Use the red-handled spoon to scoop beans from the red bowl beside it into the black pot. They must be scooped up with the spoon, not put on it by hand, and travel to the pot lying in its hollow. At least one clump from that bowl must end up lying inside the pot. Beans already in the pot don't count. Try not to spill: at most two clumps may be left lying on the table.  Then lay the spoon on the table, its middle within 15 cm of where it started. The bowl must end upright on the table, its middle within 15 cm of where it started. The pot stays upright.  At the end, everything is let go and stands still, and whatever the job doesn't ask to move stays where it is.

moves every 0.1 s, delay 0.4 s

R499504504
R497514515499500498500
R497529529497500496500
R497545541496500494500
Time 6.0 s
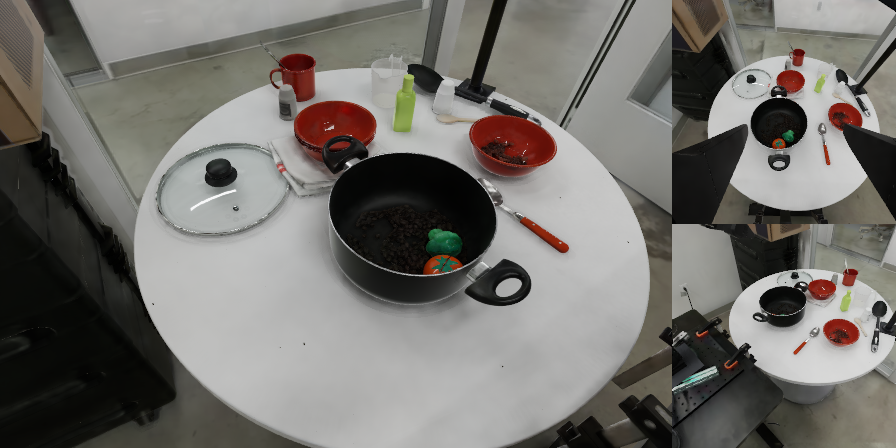C550 R556514312457565562581498559087

R502560549496500494500
R509574553495500494500
R518586553493499494500
R526594547493499494500
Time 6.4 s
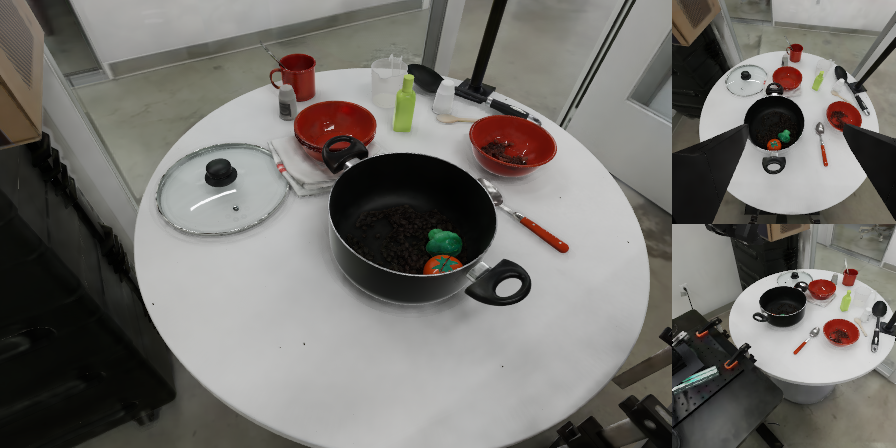C550 R555520318459567562581496558086

R534600537493499495500
R540601524492500496500
R542596512493500497500
R541588502494499498500
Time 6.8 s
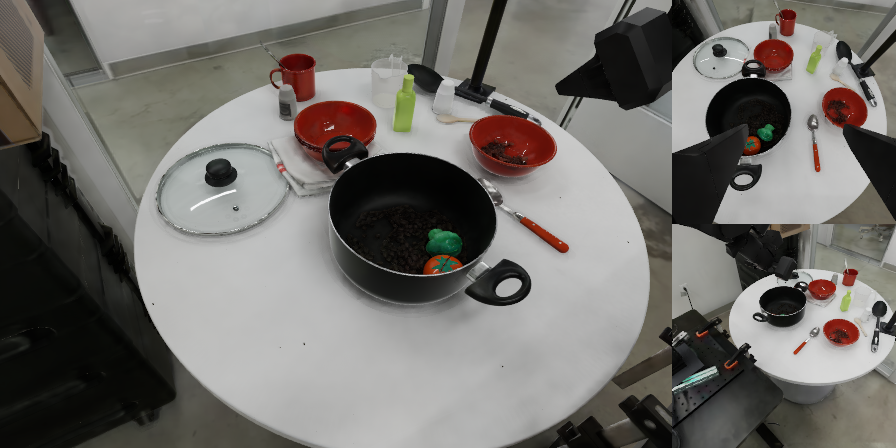C550 R560554340466576555581494559086

R537577493494499499500
R531562489495500500500
R523545489497500500500
R512525493
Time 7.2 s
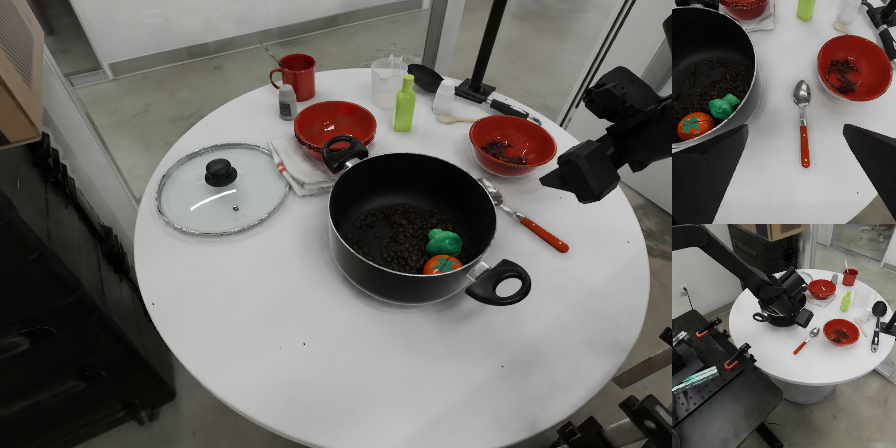C550 R577593348470583547580496559086

R504510496
hold
hold
hold
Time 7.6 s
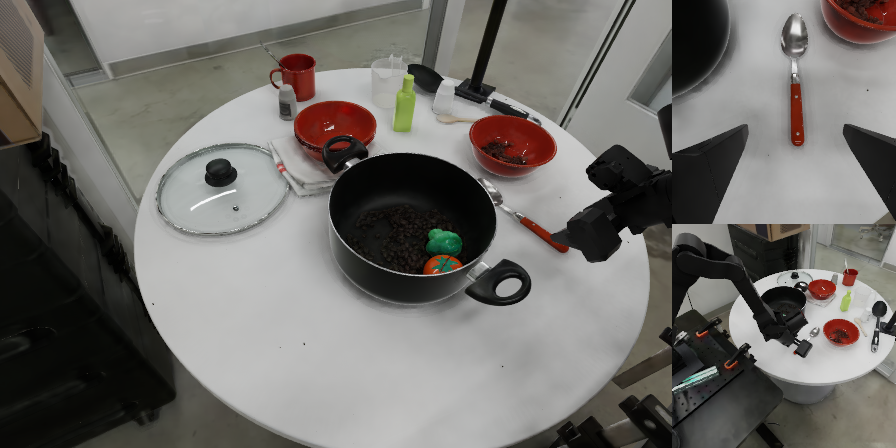C550 R588615344470586542580499560086

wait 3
R499505502500500500463
R499508505500500501463
R499508506500500501478
R500504504
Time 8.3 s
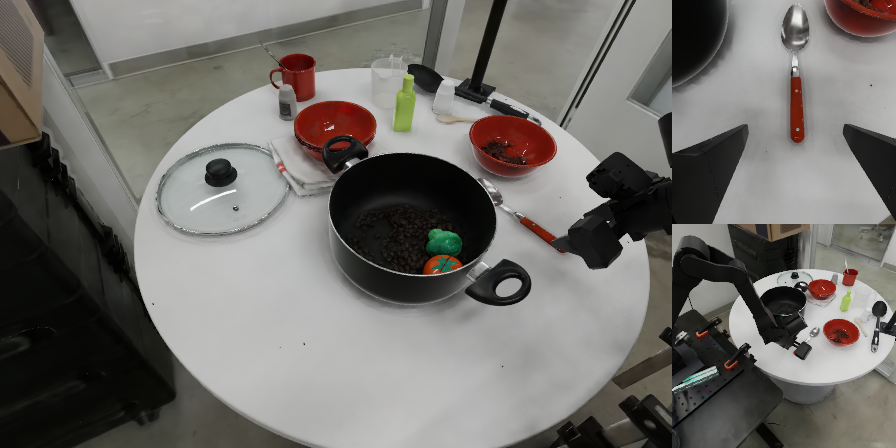C550 R589617343469586542580499561086

R499504504501500500508
R500505504
R498506504
R499506503501501501500
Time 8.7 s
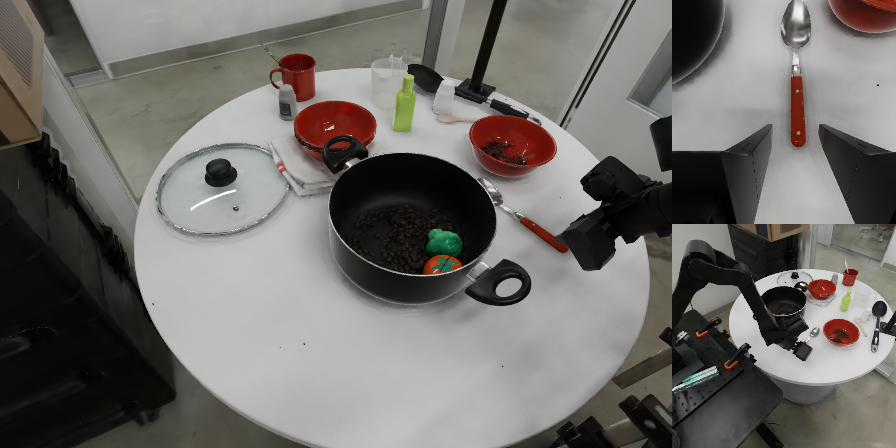C550 R588620345468586541579500561047

R499504503
R500503503500500500487
R500504502500500500487
R500503503
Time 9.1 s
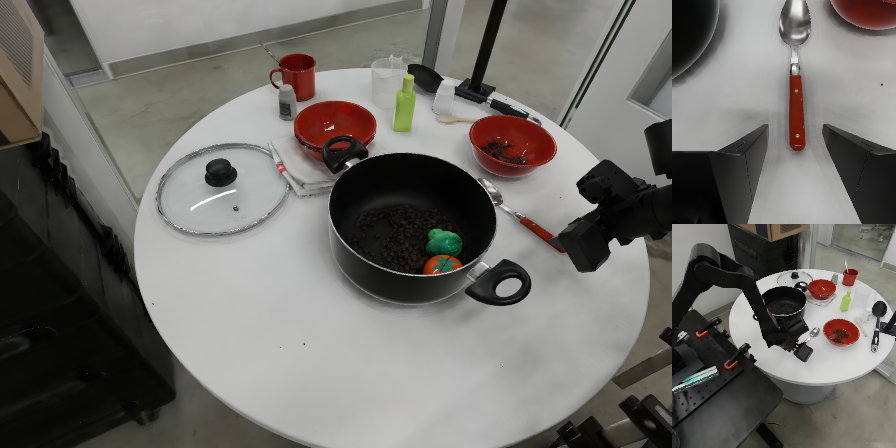C550 R588622345468585542580500561049

R500504502500500500507
R499504502
R499504503
R500504501
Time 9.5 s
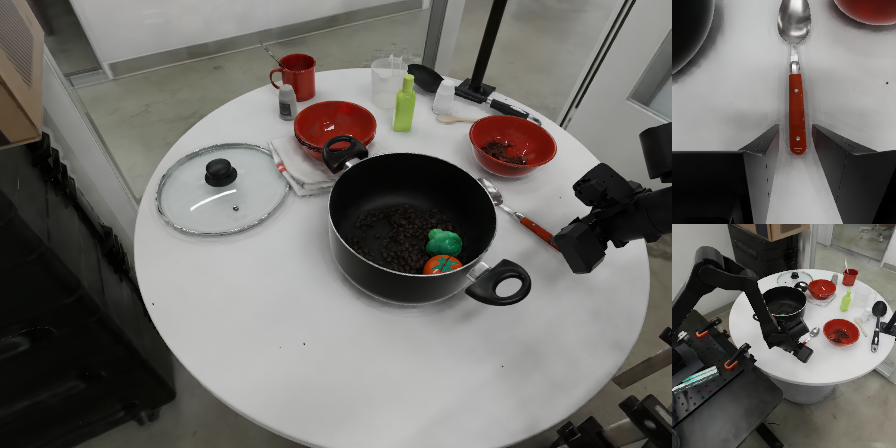C550 R588624346468585542580500560034

R500503502501500500490
R499503502501500500490
R499503503
R499503503
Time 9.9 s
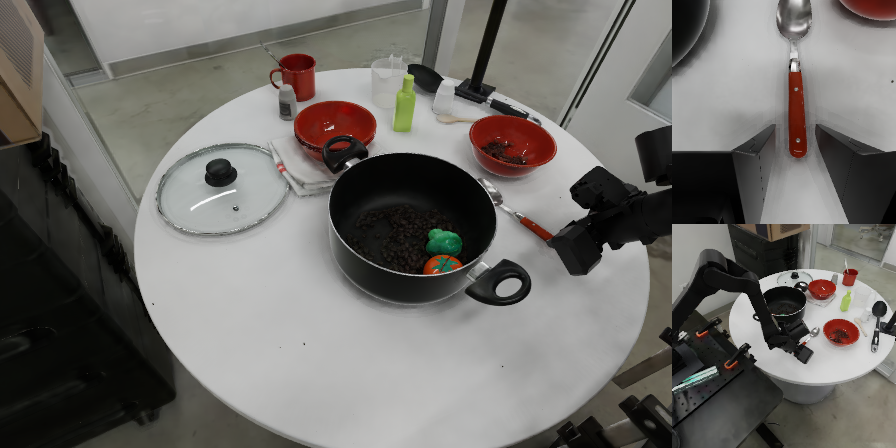C550 R588626346468585542580500560035

R499503502
R499502502500500500476
R499500502500500500476
R500500501500500500487
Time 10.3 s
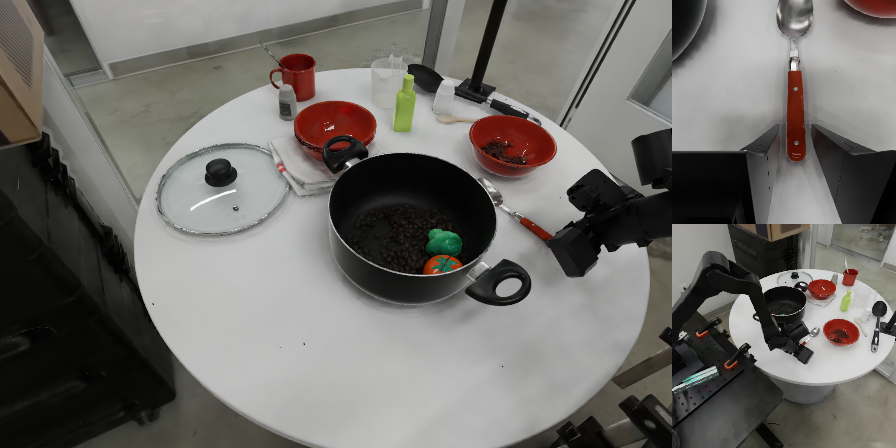C550 R587627347468585542580500560026

R501500500500500500488
R500500499500500500488
R499500500500500500488
hold
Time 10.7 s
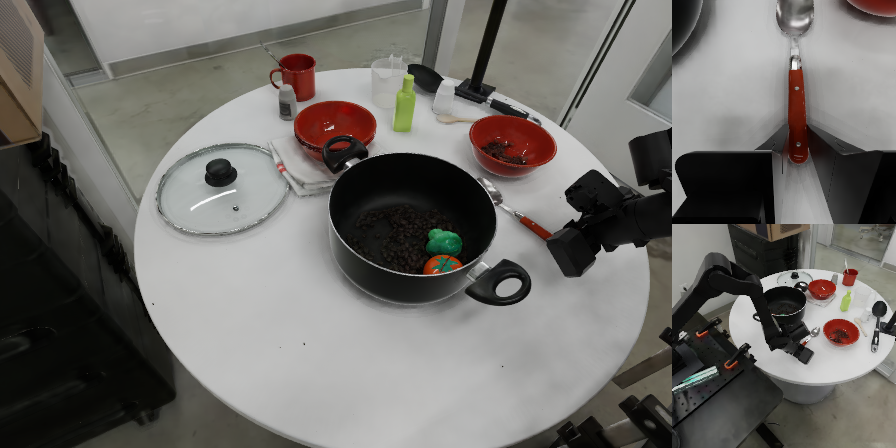C550 R587628348468585542580500560013

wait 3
R499492499
R497485498
R497475503502497498490
R498469508503495497490
R502470513503494496490
R505476516502494496490
R507479518503494496490
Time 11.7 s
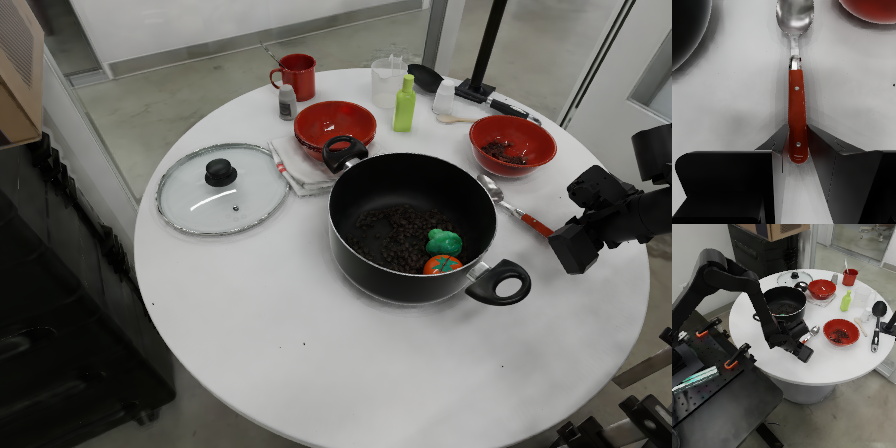C550 R586624347468585542580500560013

R508481519503494495490
R509479523504492494490
R512476526504490493490
R514472532505488492490
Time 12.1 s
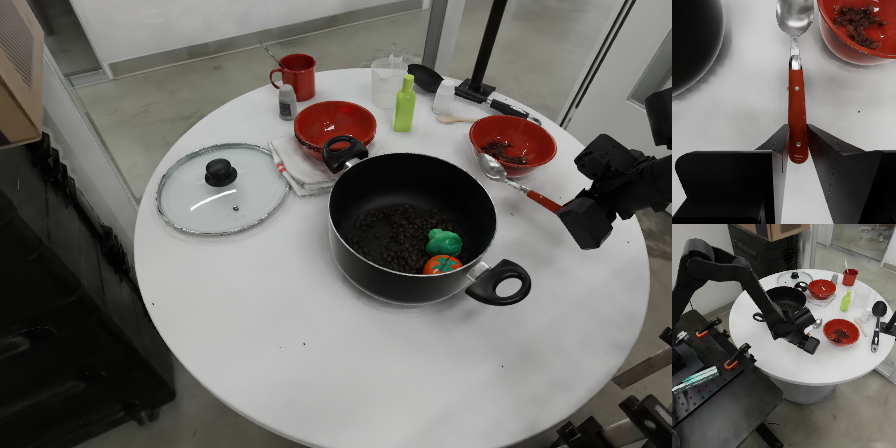C550 R587614352469585542574494566013

R516471536506487491490
R518471538506487491490
R519471538506487490490
R518472537505488491490
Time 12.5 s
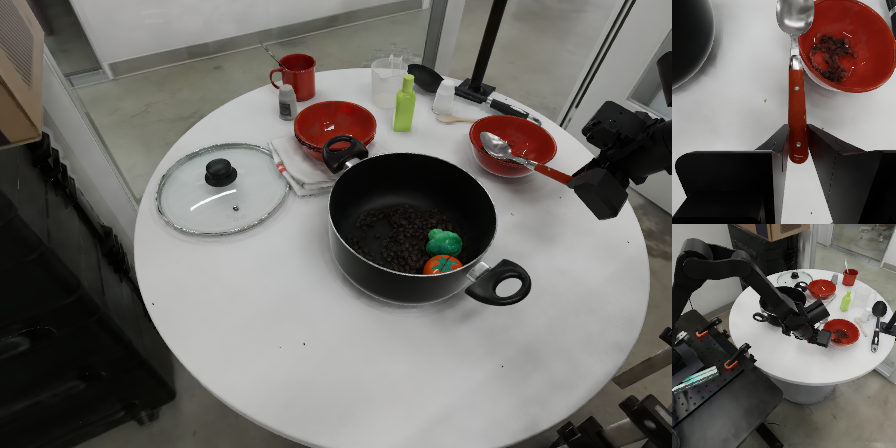C550 R591607360471586543567486573013

R518473536504489492490
R515476531503492495490
R512481526502494496490
R506490515502497498490
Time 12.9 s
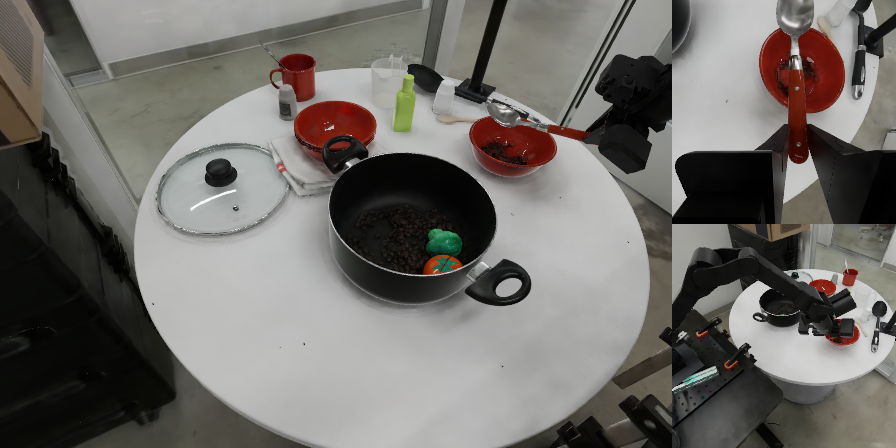C550 R599595377474586544548472583013

R502497504
R498501500
hold
hold
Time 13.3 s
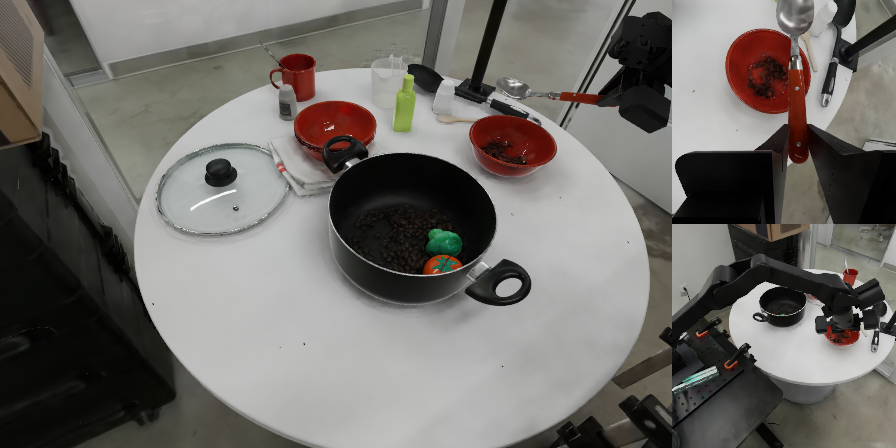C550 R605587389476586544537466587013

hold
hold
R502498501501500496490
R503498501502499492490
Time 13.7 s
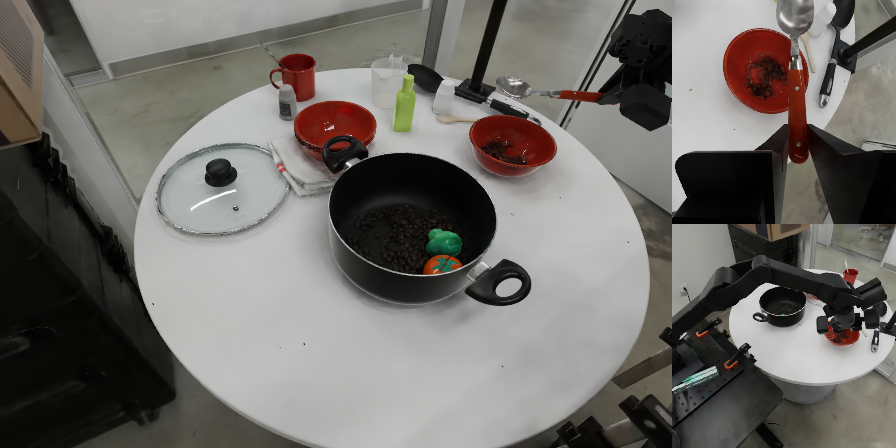C550 R605587389476586544536466587013

R504496502504498486490
R505496503505497482490
R505497504504496481490
R505497504504495481490
R504498505504495481490
R505499505505495481490
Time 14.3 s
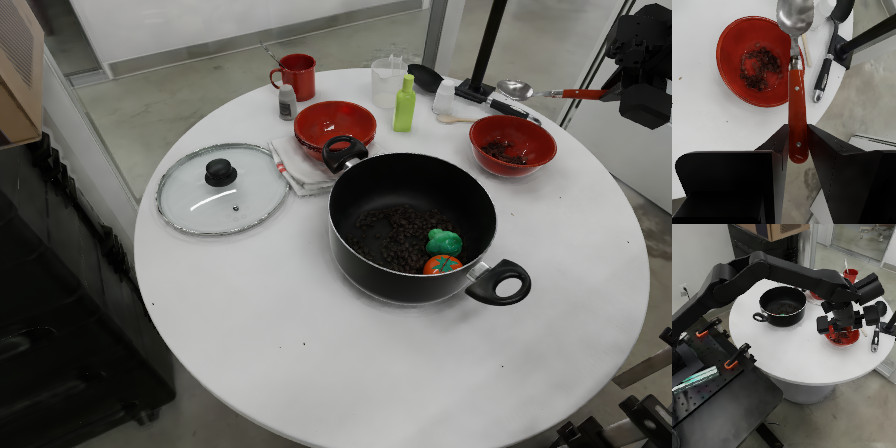C550 R606586390486587547530458586013

R504502505504494481490
R503503506503493481490
R503503507503492481490
R503505507503491482490
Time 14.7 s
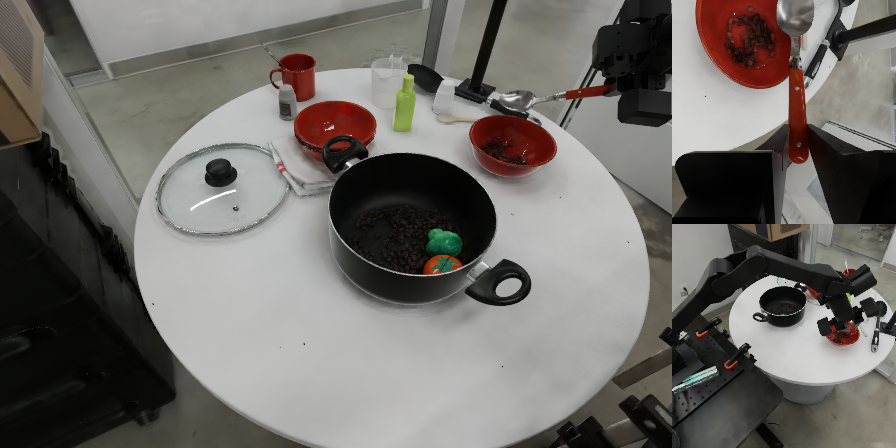C550 R608584392506585552511448585013

R502506507502491482490
R502505509501491482490
R504506510501490482490
R504506511501490482490
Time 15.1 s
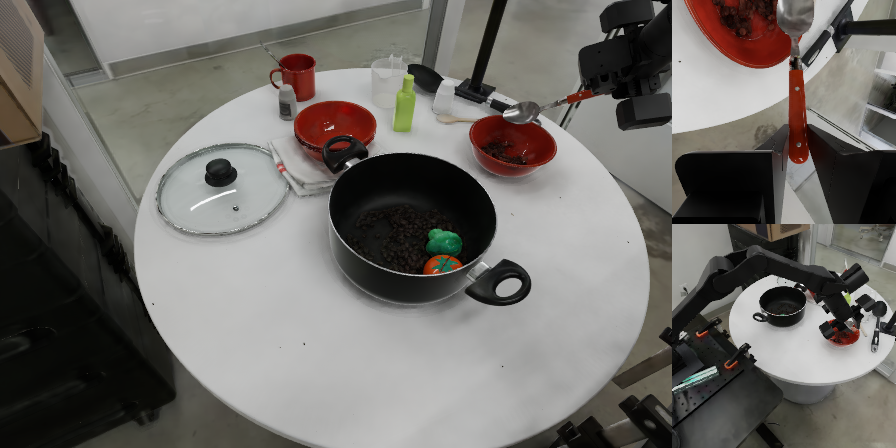C550 R609585394521579557488444582013

R504509509500493486490
R502513506499495491490
R500512504500496495490
R500513501500500499490
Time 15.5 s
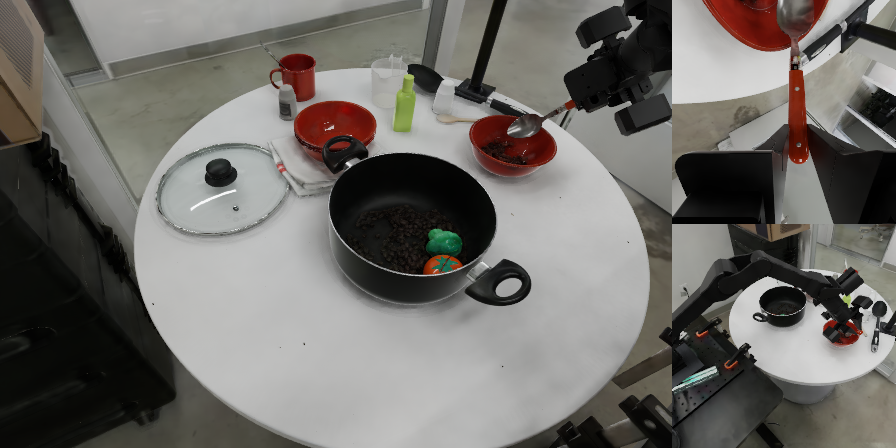C550 R610587398531572563463448577013

R499514497499503502490
R499511496499503503490
R497508494498505504490
R494508492498507506490
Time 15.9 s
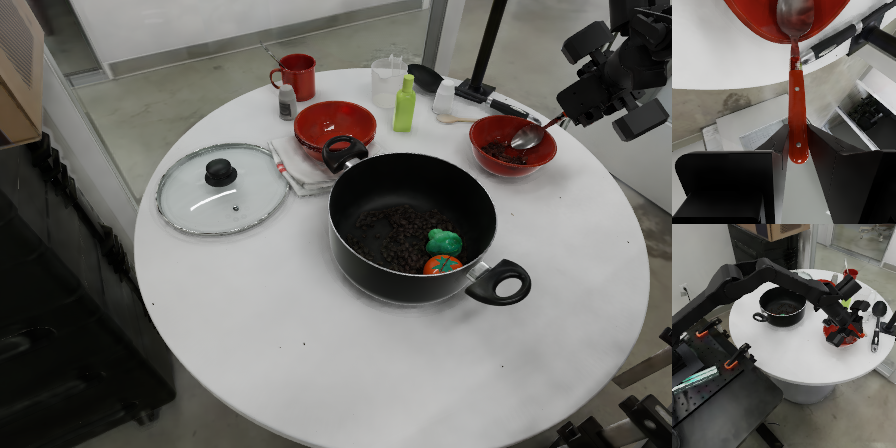C550 R611592400534568565452453574013

R492509489498508508490
R493509488497508508490
R492508488497508507490
R492508488497508507490
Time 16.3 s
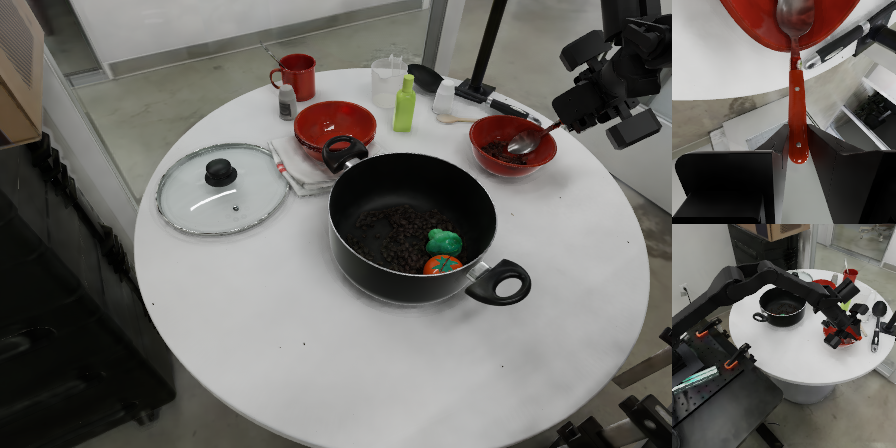C550 R611595399535570562459452578013

R490507489497508507490
R490506488496508506490
R490505489497508505490
R489505489497508505490
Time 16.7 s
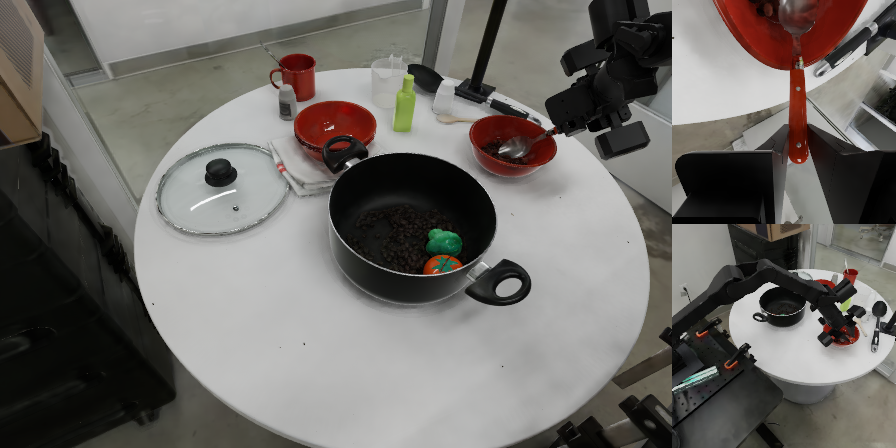C550 R608598394535576555474451583013

R490505489496509505490
R490504489496509505490
R490503489497508505490
R490505488497508505490
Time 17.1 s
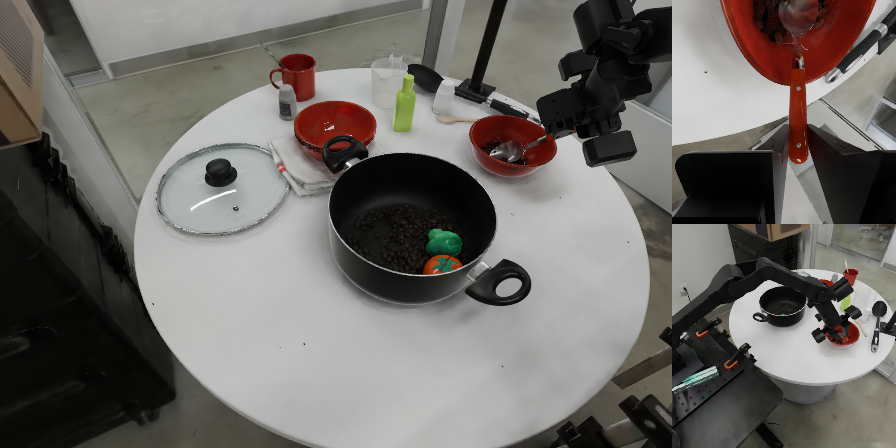C550 R604601389534581548488453588013

R490504489497508505490
R489503490497507505490
R490504489496508507490
R490505487496510509490
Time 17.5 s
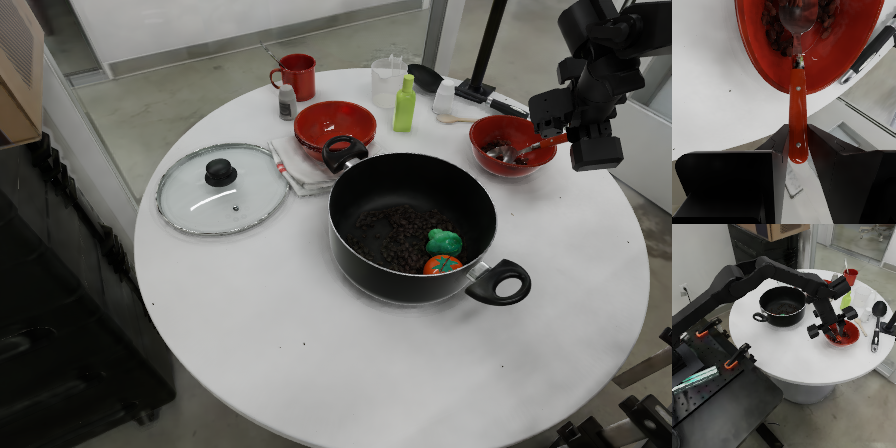C550 R601602385534585540502457590013

R492506486495512511490
R494505487495513513490
R494504489495513514490
R494504489495513514490
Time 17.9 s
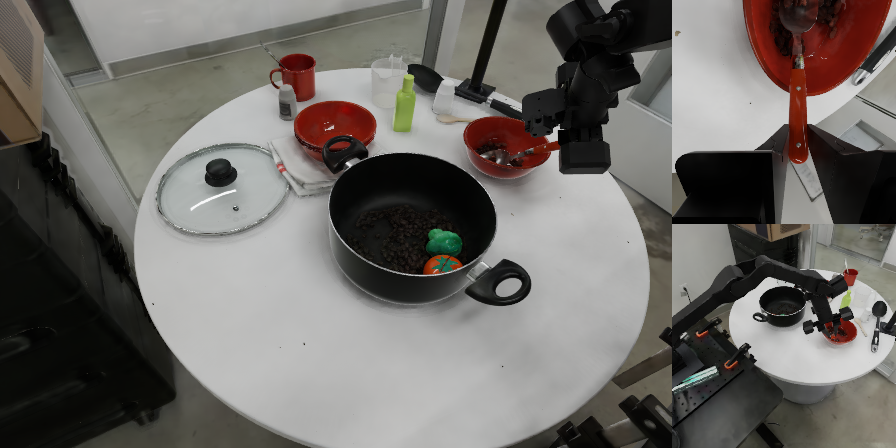C550 R597603380531589532516462591013

R493503490495513514490
R492503491495513515490
R491503491495513515490
R491502492495513515490
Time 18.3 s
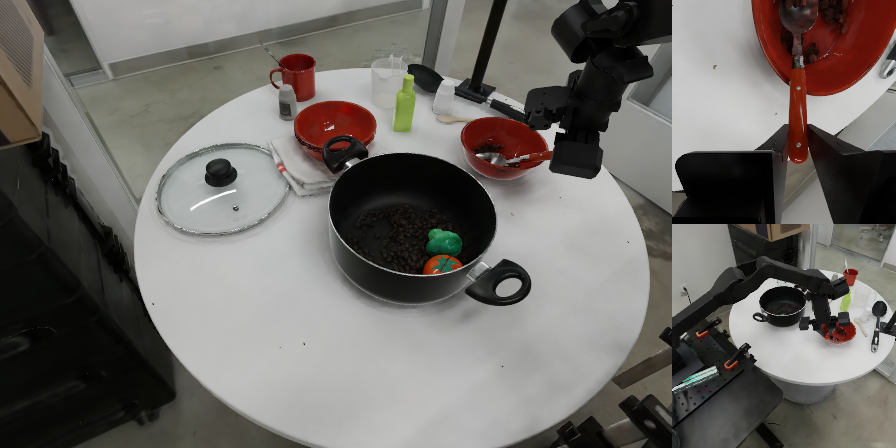C550 R594605375520596521538472588013

R491502493495513515490
R491503493495513515490
R491503494494512514490
R491503494494512514490
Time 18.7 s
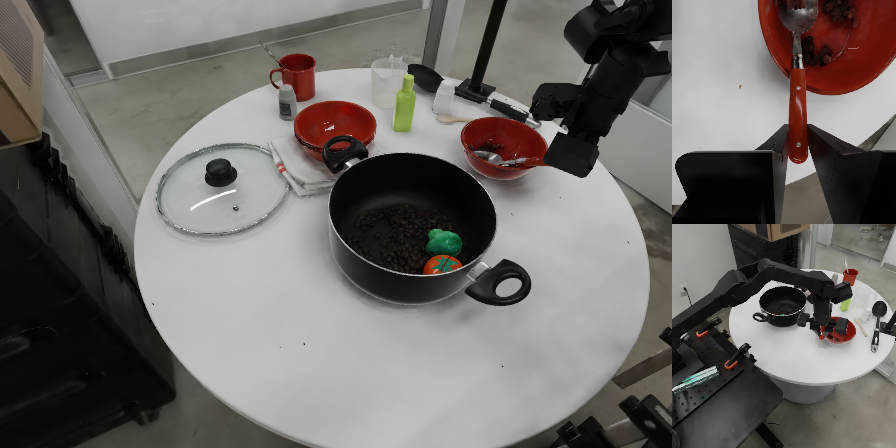C550 R592607372506599513556486582013

R495499496495510514490
R499497497496508513490
R502491499499506510490
R503488498500505508490
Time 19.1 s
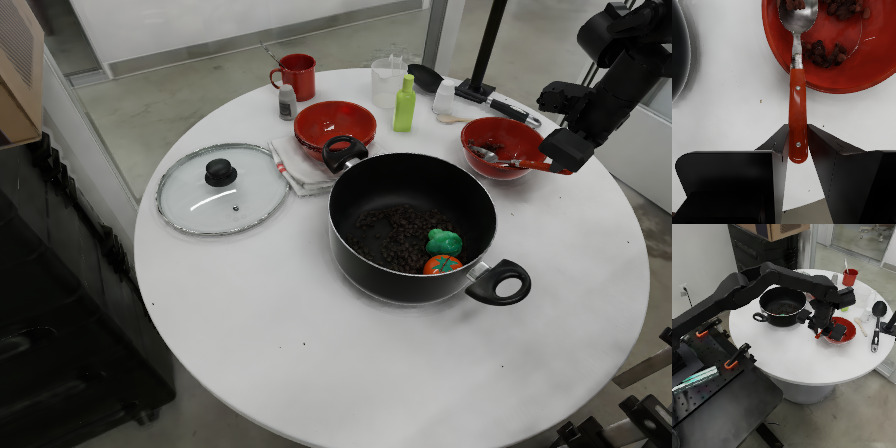C550 R588608368486599506573506568013

R502480497501503506490
R502474495501502505490
R502463495503500500490
R503456496504499497490
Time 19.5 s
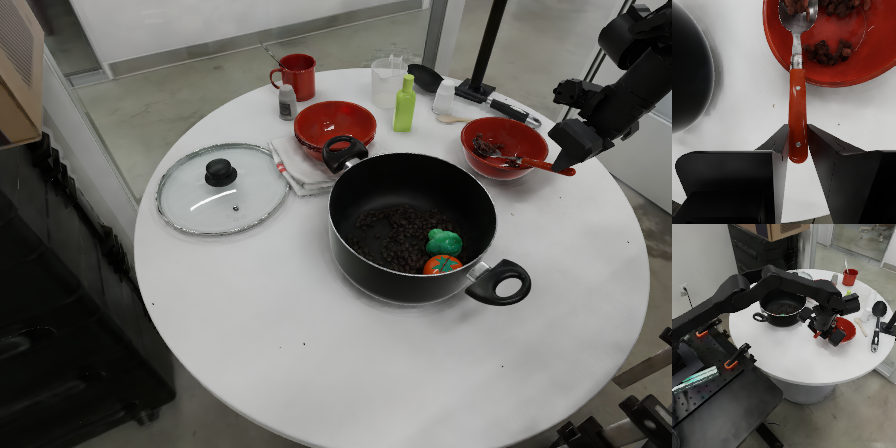C550 R588606367471596505578521559013

R502462496504498495490
R501472497503498495490
R501487498502499497490
R501496499
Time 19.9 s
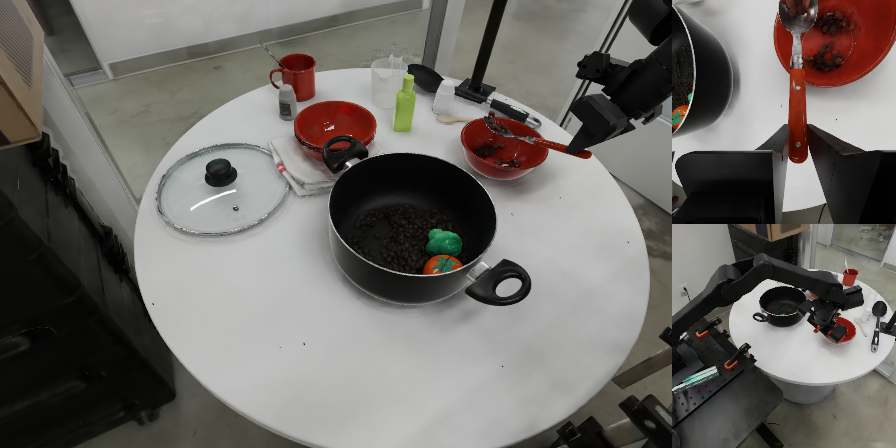C550 R589597366466594508579524557013

hold
hold
hold
hold
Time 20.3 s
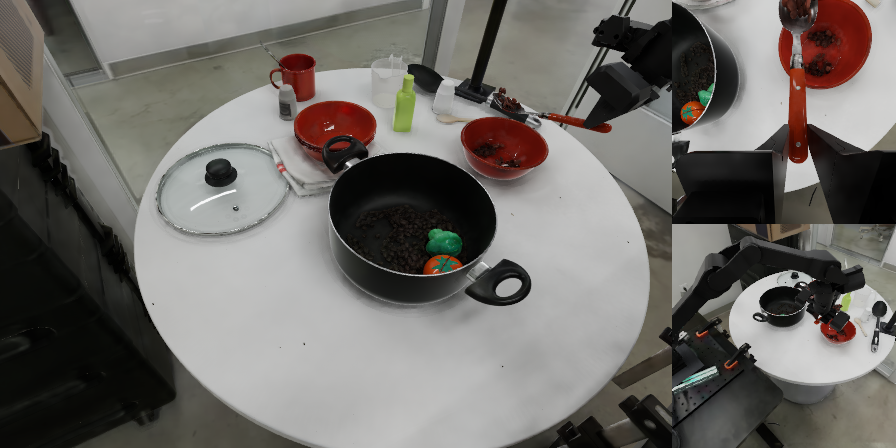C550 R589584366472595511579516560013

R495499499500497500490
R482500495500489498490
R465499489502478495490
R452499482502469494490
R445499476503463493490
R444497473503461493490
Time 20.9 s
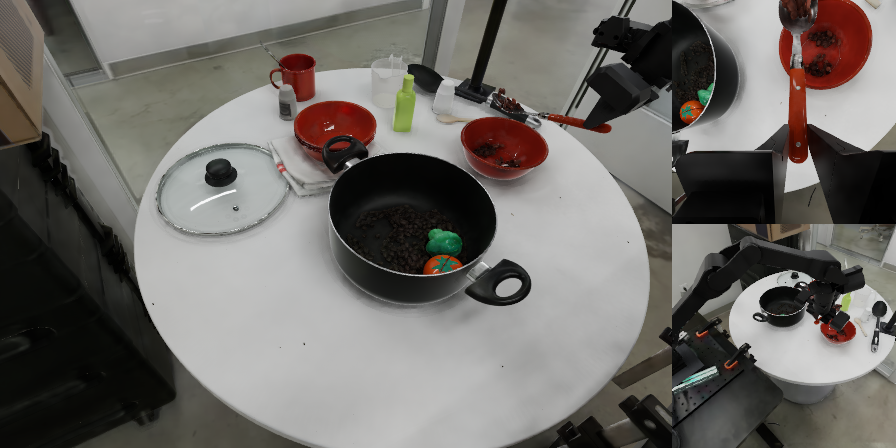C550 R589584366472595511578516560013

R446498470503461493490
R454498471502465495490
R465498475501472496490
R479498485501483498490
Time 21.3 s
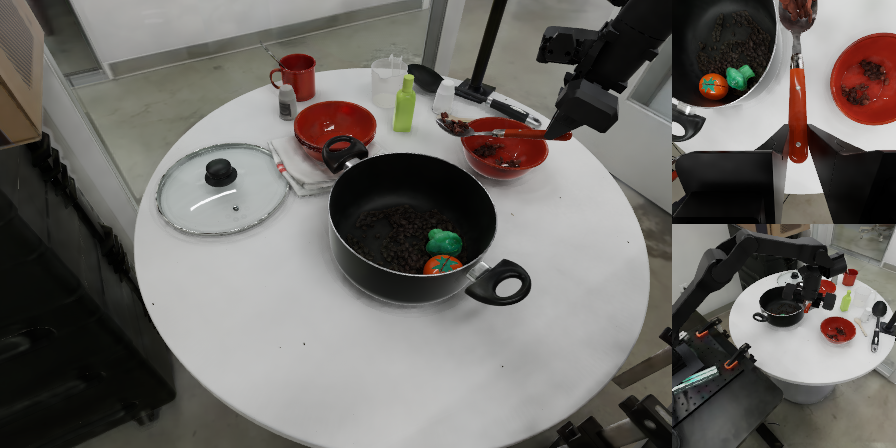C550 R569584358477597502544509590013

R492499494500493499490
hold
hold
hold
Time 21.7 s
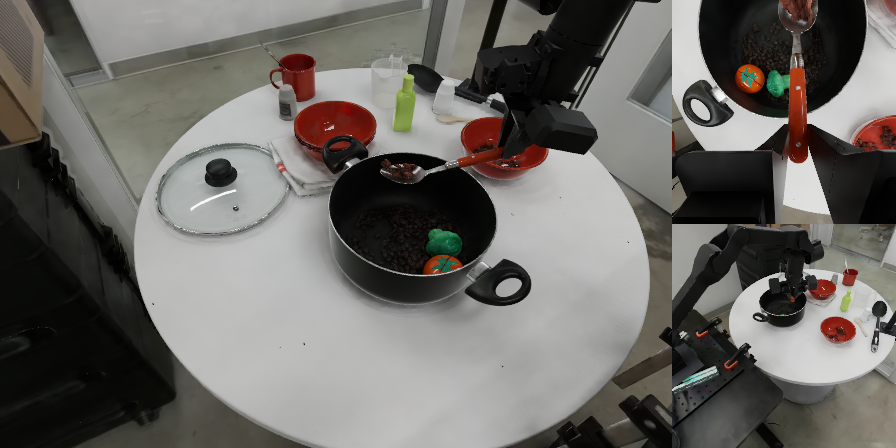C550 R551582348483598495500505600013

hold
hold
hold
R499506501503498498490
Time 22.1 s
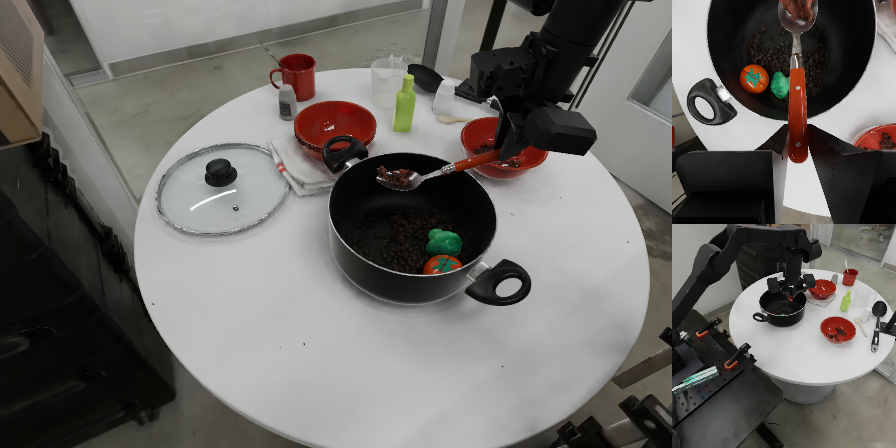C550 R551582347484599494497505600013

R497512501506497495490
R497513500506497495490
R497512500506496495490
R497513501508495494490
R496514501509494494490
R498509500505496496490
R498509500507495496490
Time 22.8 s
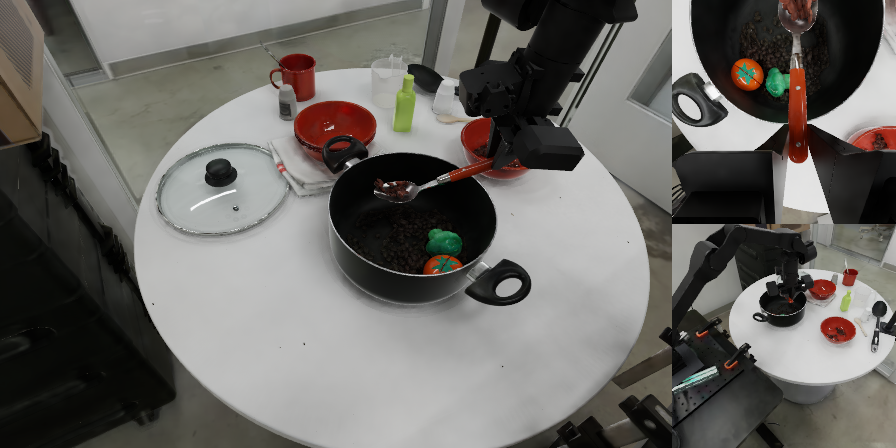C550 R550586347490599501494499600013

R497510502511493494490
R497509501509494495490
R496506501509493495490
R497506502512491495490
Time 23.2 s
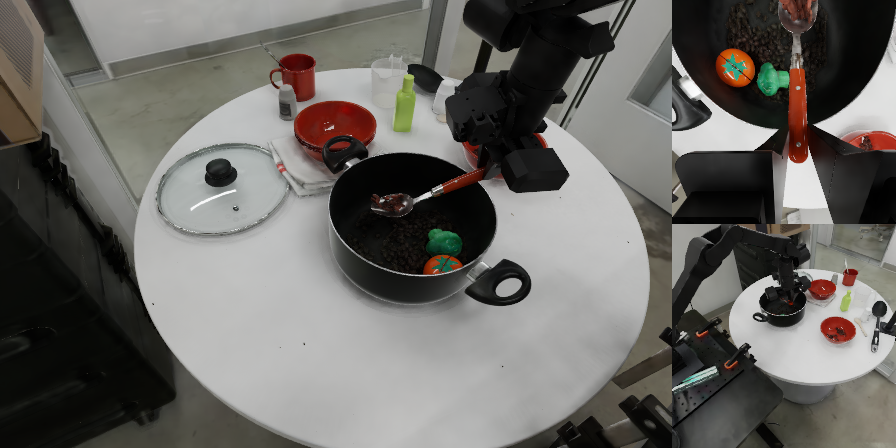C550 R548591347496599510486490599013

R497507502515488494490
R496505502515488494490
R496501502514488495490
R497499502514488496490
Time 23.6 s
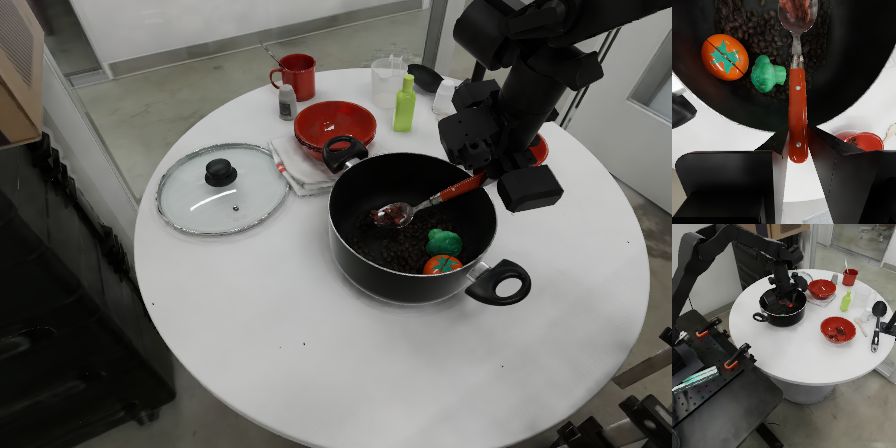C550 R547594348501597523476478594013

R496498502514487497490
R496499501514487497490
R497498501513487497490
R497497501513487497490
